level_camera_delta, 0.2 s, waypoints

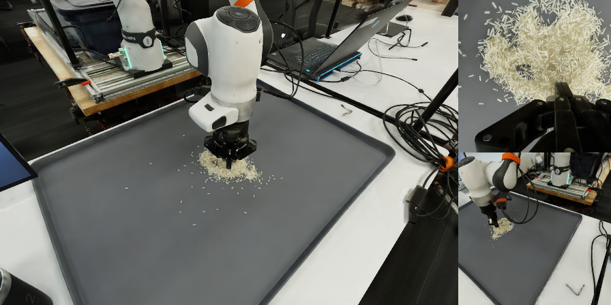R 12 440 388, -1 100 1, 100 2 -9, 1. Camera 454, 2 72 70, 100 -3 0

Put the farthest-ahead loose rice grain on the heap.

R500490514499497499499
